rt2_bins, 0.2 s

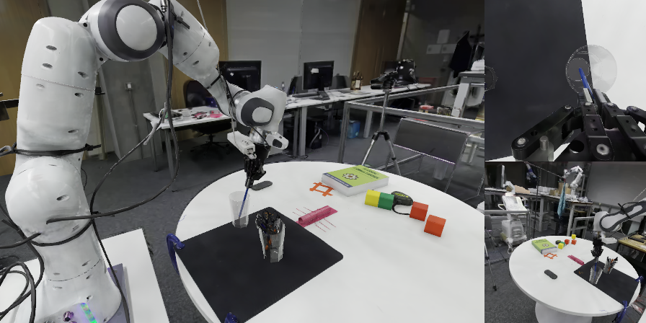R 527 159 169, -24 11 -96, 4 99 11, 7. Camera 131 -582 590, 42 83 -37, 89 -46 -2

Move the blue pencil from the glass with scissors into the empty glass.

0 128 128 128 128 128 128 255
